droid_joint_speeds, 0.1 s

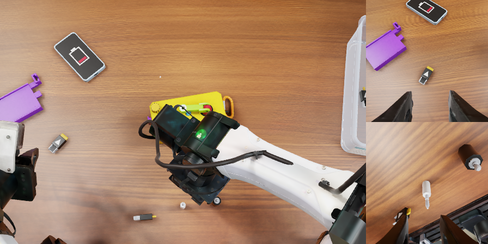R joints 53 97 67 -60 -13 93, 146 7 91, -19 14 -97, -66 -75 2, 27. L joints 42 41 40 -56 33 40, 200 306 185, 70 -10 -71, -13 -99 0, 30. Camera 19 35 906, 31 -2 -95, -1 -100 1

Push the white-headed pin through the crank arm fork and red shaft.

[0.03, 0.06, -0.04, 0.12, 0.02, 0.03, 0.72, -0.01, 0.00, 0.00, 0.00, 0.00, 0.00, 0.69]
